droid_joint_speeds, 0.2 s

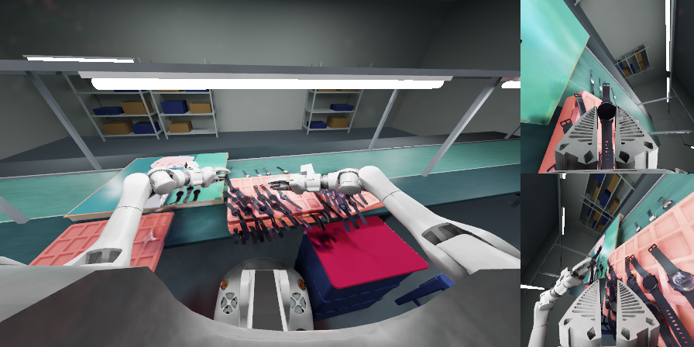R joints -59 -40 -22 -82 100 -59 5, 350 -31 222, 40 84 -37, 22 -47 -85, 37. L joints 69 24 -11 -85 -94 57 22, 449 216 215, 76 -49 -43, 11 -55 83, 41. Base. Camera -231 25 669, 84 0 -55, 0 -100 1

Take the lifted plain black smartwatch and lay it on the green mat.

[0.39, -0.06, -0.19, -0.22, -0.36, -0.08, -0.43, 0.67, -0.68, 0.42, 0.39, 0.46, 0.44, 0.23, 0.15, 0.75, 0.000, 0.000, 0.00]
